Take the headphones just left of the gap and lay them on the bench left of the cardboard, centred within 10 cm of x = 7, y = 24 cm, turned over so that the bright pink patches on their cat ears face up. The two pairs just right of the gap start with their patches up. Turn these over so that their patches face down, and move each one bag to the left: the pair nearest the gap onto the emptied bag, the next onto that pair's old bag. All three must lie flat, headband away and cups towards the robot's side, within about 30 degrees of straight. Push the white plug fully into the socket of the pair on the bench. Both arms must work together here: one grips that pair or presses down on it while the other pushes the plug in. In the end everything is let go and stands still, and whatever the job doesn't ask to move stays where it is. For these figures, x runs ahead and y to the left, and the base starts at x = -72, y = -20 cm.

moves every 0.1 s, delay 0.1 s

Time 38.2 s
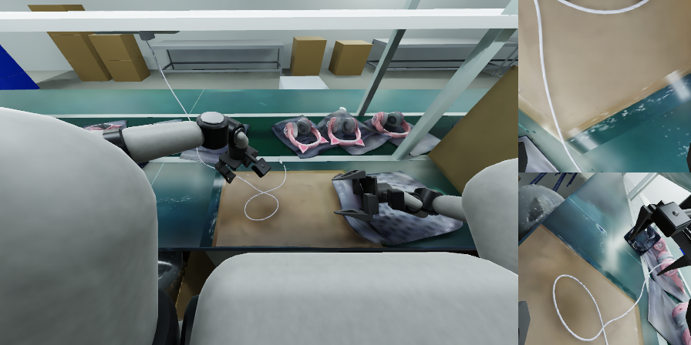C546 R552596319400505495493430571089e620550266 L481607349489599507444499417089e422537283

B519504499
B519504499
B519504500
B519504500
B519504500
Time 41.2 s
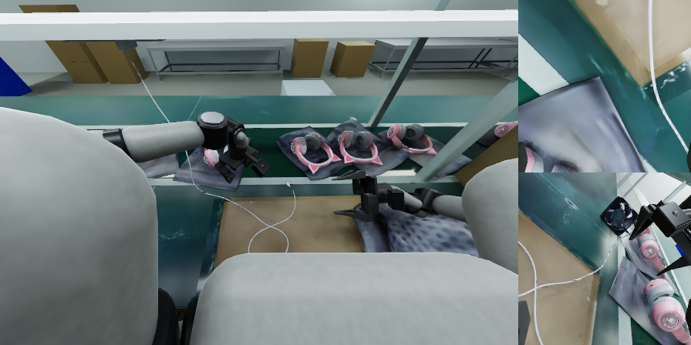C547 R547595317400505498495430572089e614549262 L477605350489599507441499419089e416535285

B519504499
B519504500
B519504500
B519504500
B519504499
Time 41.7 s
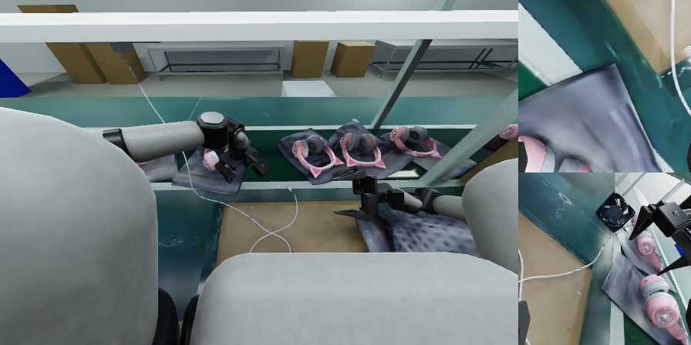C546 R553594317400505495493430571089e621548264 L482605347489599507443499418089e423535281

B519503499
B519503500
B519504500
B519504499
B519504500
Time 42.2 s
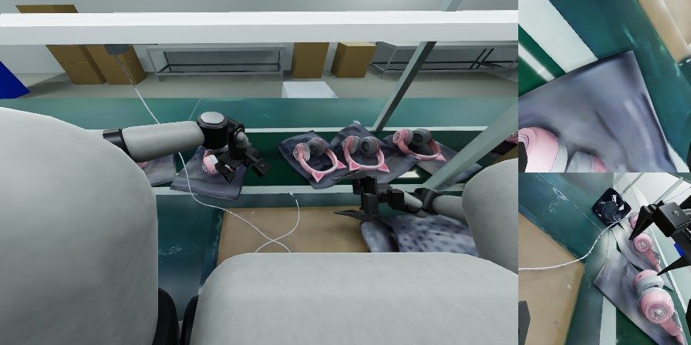C546 R553594317400505496494430571089e621548263 L483604348489599507442499418089e423534282

B519504500
B519504499
B519504499
B519504500
B519504500
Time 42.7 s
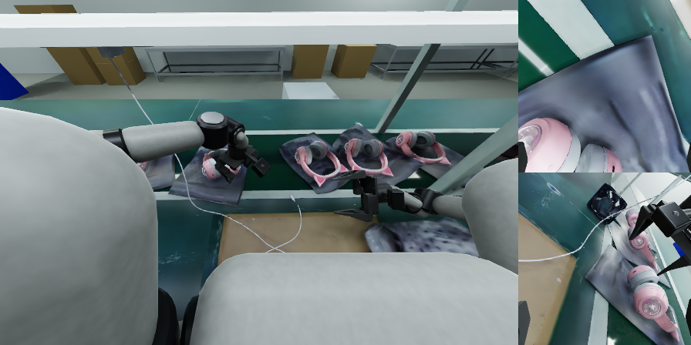C546 R552594316400505495493430571089e621547263 L482604347489599507443499418089e423534281

B519504500
B519504500
B519504500
B519504499
B519504499
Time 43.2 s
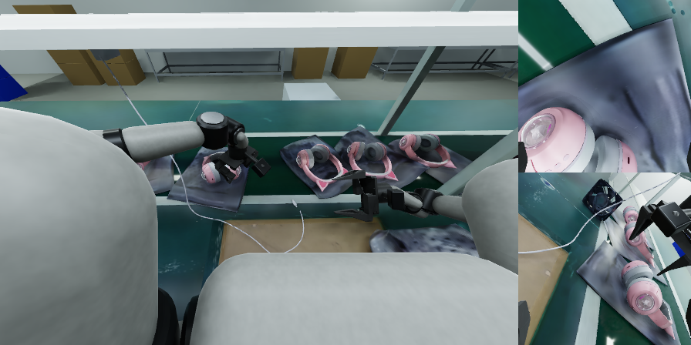C546 R548590318400505495493430571089e617544264 L478600348489599507443499418089e419530282

B514503500
B509502500
B505502500
hold
hold
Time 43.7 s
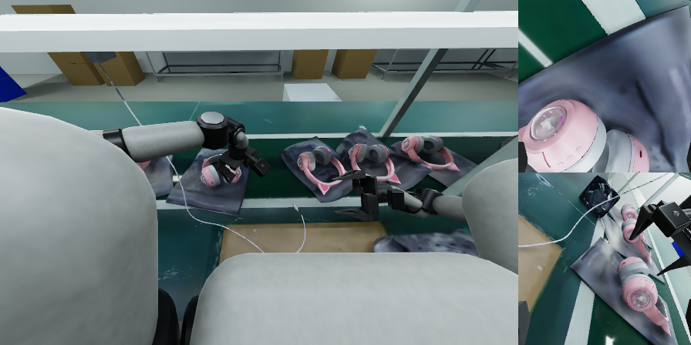C545 R552592317400505496494430571089e620546263 L482602348489599507442499418089e422532283

hold
hold
R490499500499499500460 L493500504499502500491
R480498500499499501460 L486500508498505499491
R464497499500499501470 L472499515496508498495
R454496500500499501490 L465499519494510496500
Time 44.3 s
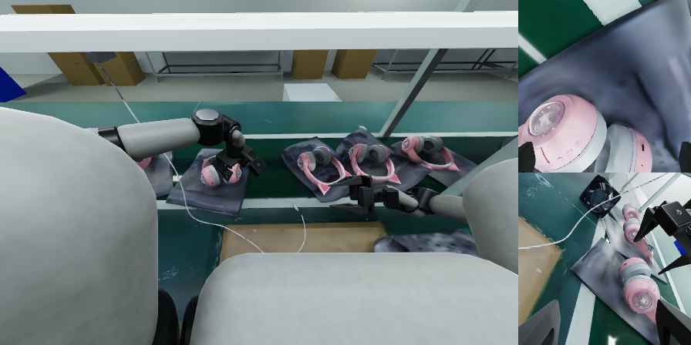C545 R547592318400506496493431572049e620546263 L478602350490599505437498422080e421532283

R460496499 L455503522492512496500e500495501
R470497499 L451504525491514495500e505500509
R484499499 L456505524493513495500
R493499499 L467504522494512496500
R498500499 L479511512494510497500
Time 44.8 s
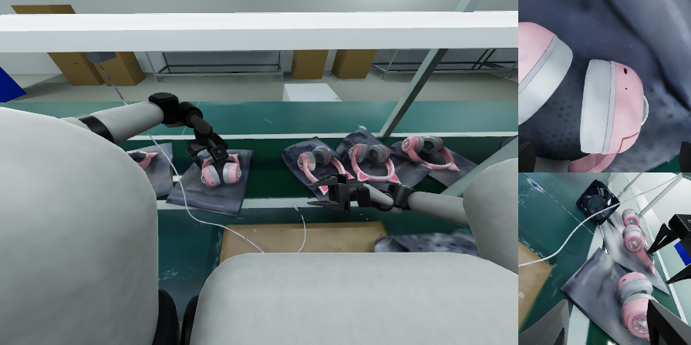C545 R533591318400505495493431572044e619549264 L454603363496600495422494438080e422532285

R498500499 L486514507495507498500
R498500499 L495507503497504499500e510499510
R498499499 Le506493505
L504497502
L505495503
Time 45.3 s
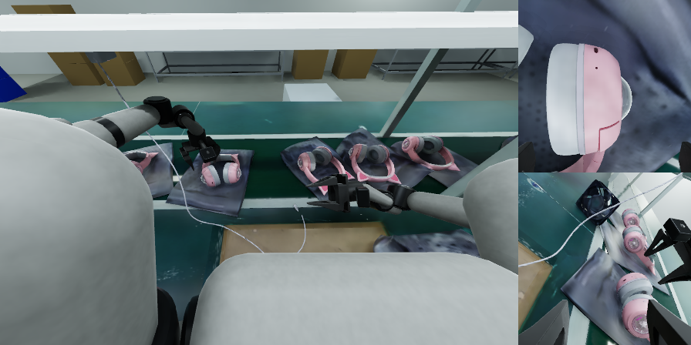C545 R533591318400505495493431572044e619549264 L448607364496599488417490445080e427535290

L504498501
L503499501
L502499501
L502499501
hold
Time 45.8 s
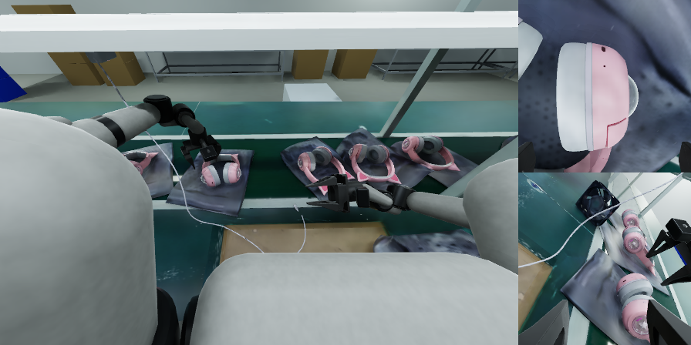C545 R533591318400505495493431572044e619549264 L449607365498599489417492445080e427535291

hold
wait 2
L500509500
L500519500
L499531498500501500500
L499537496
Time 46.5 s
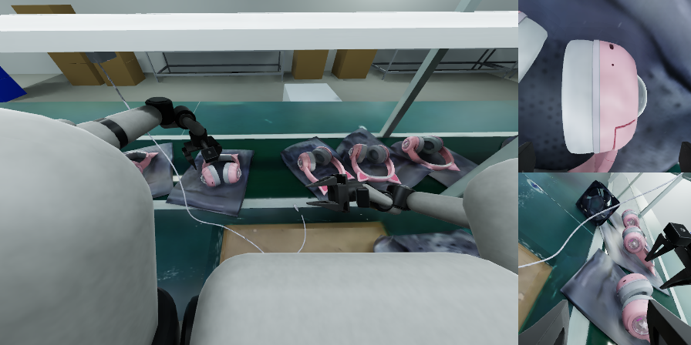C545 R533591318400505495493431572044e619549264 L449610366499599490417493445080e428537291

L499535496e506512505
L499531496e506510504
L499526496
L500523497
L500515497
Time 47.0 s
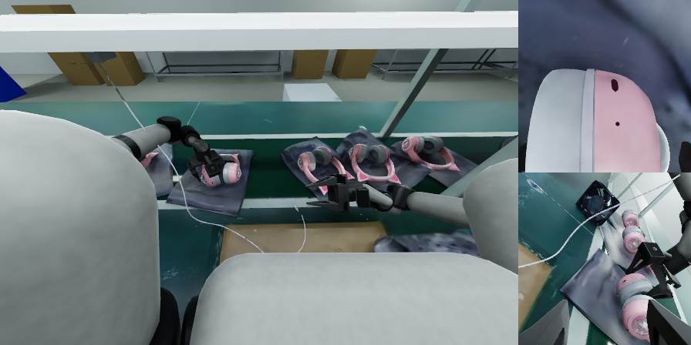C545 R533591318400505495493431572044e619549264 L449625365499599490416494446080e430543293

L499506498
L499501500
hold
hold
hold
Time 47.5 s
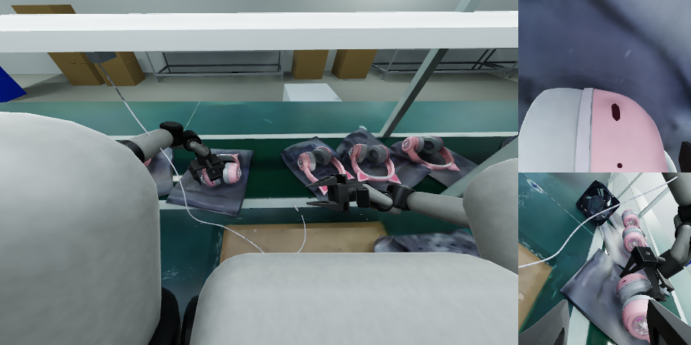C545 R533591318400505495493431572044e619549264 L449629364499599489416493446080e430545293

L499500500500500500465
L499499500500500500465
L500499500500500500478
L499499499500500500485
L499500499500500500485
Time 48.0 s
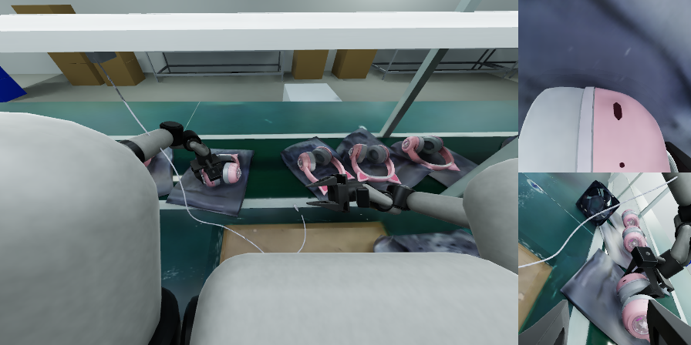C545 R533591318400505495493431572044e619549264 L449629364499599489416493446061e430544293

L499500499500500500485
L501490500500500499490
L501482500499499498490
L505467499498498496490
L507455498498498495490
L520451489498494489490
L531455479496491485490
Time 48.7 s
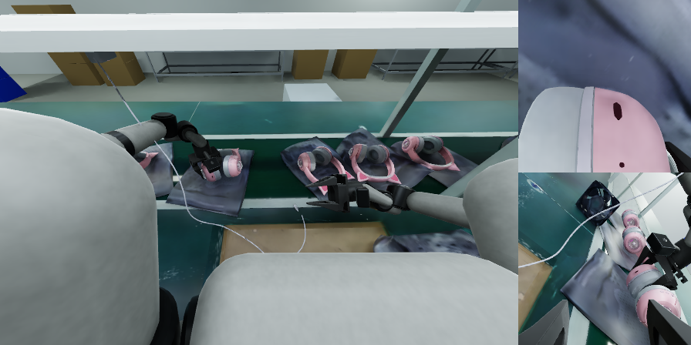C545 R533591318400505495493431572044e619549264 L453616362509599486418499443061e427539290

L537463471493490482490
L538467470493490482490
L540468470494489481490
L542467471494489480490
L541467472494489480490
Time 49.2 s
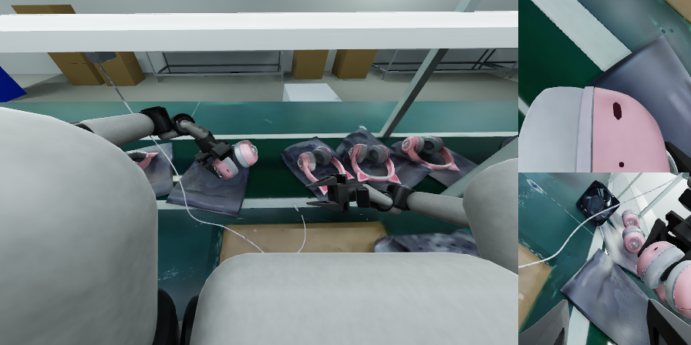C545 R533591318400505495493431572044e619549264 L475599347543588480432517429061e420529280

L540468472494489481490
L539470471494489481490
L538472472494489480490
L535475472493489480490
L533478472493489480490
